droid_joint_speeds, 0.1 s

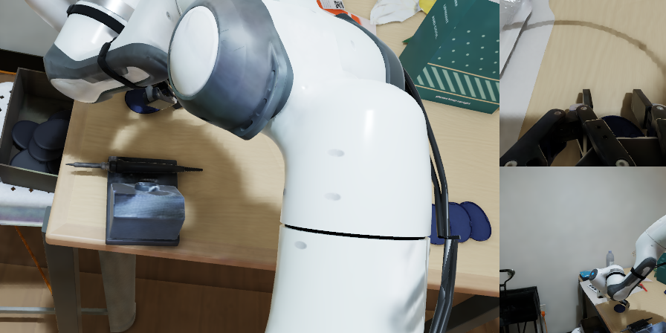R joints -17 58 24 -85 -68 110 -38, 647 -139 16, -12 -66 -74, -98 18 -1, 43. Camera 39 193 867, 42 -40 -82, -34 -90 26

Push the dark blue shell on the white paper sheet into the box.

[0.01, -0.01, 0.00, 0.01, 0.00, -0.02, 0.02, 0.52]
